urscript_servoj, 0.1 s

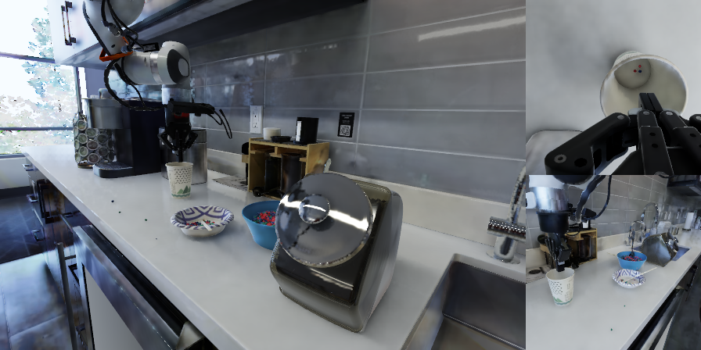R joints 2 24 19 -94 -10 116 -47, 632 209 132, 0 -1 -100, -94 34 0, 4. Camera -6 -442 280, 86 46 -22, 48 -88 3
servoj([0.0420, 0.4171, 0.3296, -1.6344, -0.1663, 2.0271, -0.8210])
rq_move(245)

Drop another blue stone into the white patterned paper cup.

servoj([0.0387, 0.4175, 0.3344, -1.6314, -0.1597, 2.0195, -0.8290])
rq_move(255)
